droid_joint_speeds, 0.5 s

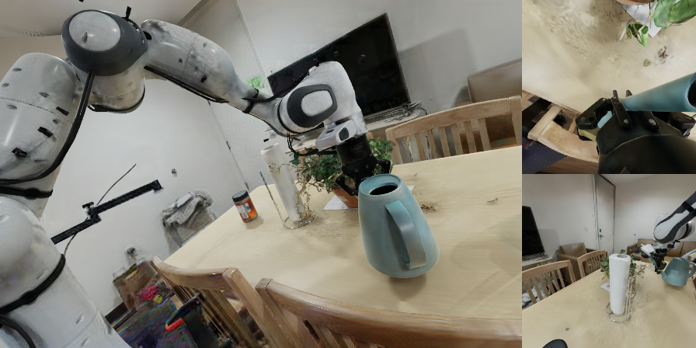R joints 12 42 -25 -97 15 132 112, 648 -126 115, -7 -7 -99, 76 -65 -1, 23. Camera 163 -541 429, 47 85 -22, 76 -52 -39

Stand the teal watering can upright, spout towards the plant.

[-0.01, 0.10, 0.02, 0.04, 0.04, 0.04, 0.00, 1.00]
